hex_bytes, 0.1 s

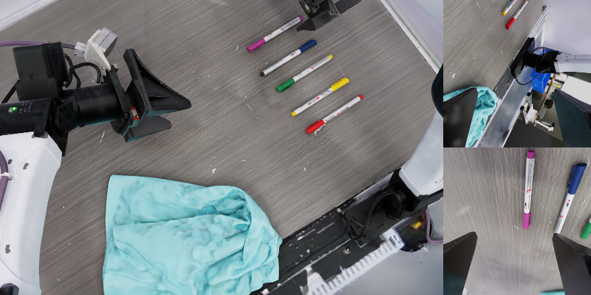R 134 652 407, -7 97 23, 53 23 -82, 87. L -84 590 176, 81 47 34, 45 -88 15, 87. Camera 759, 0 98 19, 100 0 0

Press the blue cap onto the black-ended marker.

done
